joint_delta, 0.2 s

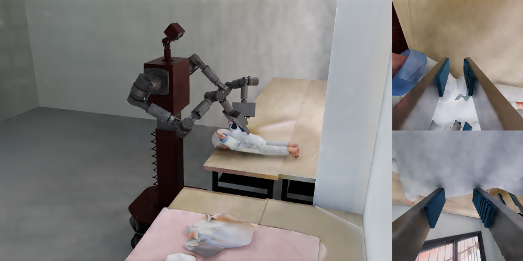R joints 150 -102 30 75 35 -76 22, 449 28 123, 41 47 -78, -75 67 1, 42. L joints -131 -76 133 -87 133 -96 33, 398 197 73, 6 -26 -96, 98 21 0, 22. Torso joints 94. Base. Camera 867 -2043 888, -31 89 -34, 94 33 0

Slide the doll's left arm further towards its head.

R500500500500500500500499 L503502501492500499496499 B500500500
